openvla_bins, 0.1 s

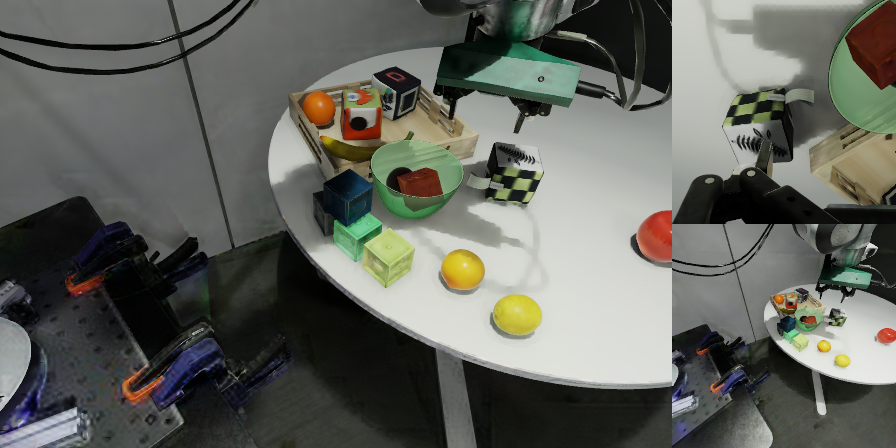R 215 -147 612, 11 49 87, -92 -27 27, 88. Camera 511, 1 -70 -71

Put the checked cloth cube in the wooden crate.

139 125 131 128 123 123 255
